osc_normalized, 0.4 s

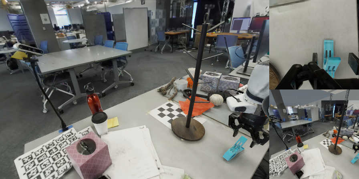R 467 -114 66, -2 -9 -100, -98 21 0, 60. Camera 441 472 539, 70 -55 -46, -64 -77 -6

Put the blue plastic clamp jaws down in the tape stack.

[0.000, -0.002, -0.003, 0.000, 0.000, 0.000, -0.38]
